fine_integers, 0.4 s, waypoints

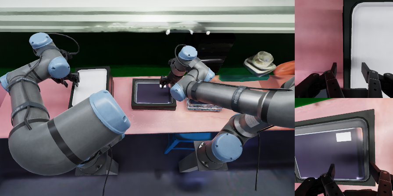R 389 -115 120, 2 18 -98, -9 -98 -18, 71. L 368 442 202, -1 0 -100, 5 -100 0, 53. Camera -135 44 943, 48 -3 -87, -3 -100 2
38923,-11528,11995,-29592,1308,-132,7054,36843,44161,20248,-31393,-787,141,5301

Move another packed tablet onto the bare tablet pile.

39080,-11160,11884,-29614,498,-4,7021,37392,36821,21354,-31724,-538,29,6998
